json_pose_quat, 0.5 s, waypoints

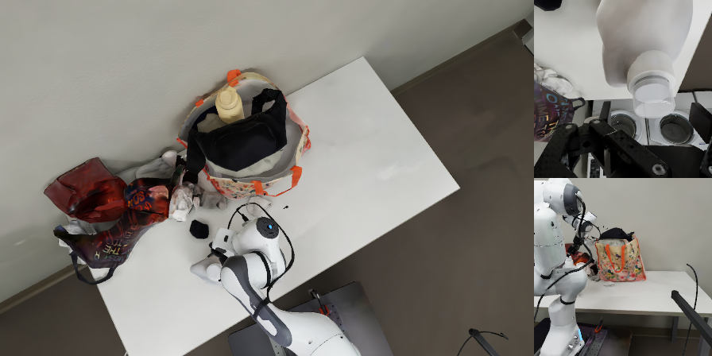R 444 199 316, -6 57 -82, -100 -8 2, 82. Camera 347 59 1599, 24 -10 -97, -39 -92 0
{"arm": {"position": [0.444, 0.199, 0.316], "rotation": [0.195, -0.697, 0.651, 0.228], "gripper": 0.082}}

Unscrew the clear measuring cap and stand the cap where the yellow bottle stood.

{"arm": {"position": [0.438, 0.196, 0.312], "rotation": [0.420, -0.577, 0.532, 0.456]}}
